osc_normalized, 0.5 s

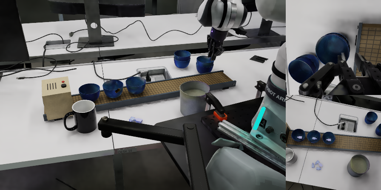R 624 -218 110, 22 -1 -98, -97 5 -22, 25. Camera -384 528 667, 79 -30 -54, -36 -93 0

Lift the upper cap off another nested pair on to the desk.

[0.033, 0.002, -0.144, 0.000, 0.000, 0.000, 0.42]
